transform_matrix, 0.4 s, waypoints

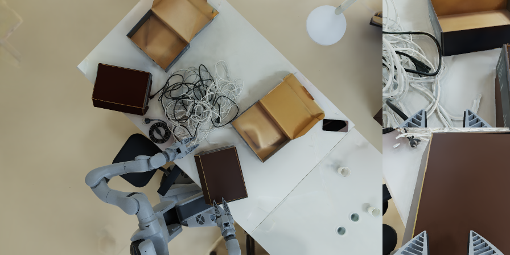R 115 28 121, 1 72 -70, 100 -3 -1, 42. L 87 423 141, 76 10 -64, 14 -99 1, 38. Base. Camera 111 486 2033, -1 1 -100, 95 -30 -2
right matrix: 0.025 1.000 0.011 0.115 0.695 -0.026 0.719 0.028 0.719 -0.010 -0.695 0.121; gripper: 0.042
left matrix: 0.635 0.140 0.760 0.087 0.097 -0.990 0.101 0.423 0.767 0.010 -0.642 0.141; gripper: 0.038
base: 0.000 0.000 0.000

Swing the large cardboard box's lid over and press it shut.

right matrix: 0.021 1.000 0.015 0.115 0.699 -0.026 0.714 0.014 0.715 -0.005 -0.700 0.147; gripper: 0.050
left matrix: 0.635 0.140 0.760 0.086 0.097 -0.990 0.100 0.423 0.766 0.010 -0.643 0.140; gripper: 0.040
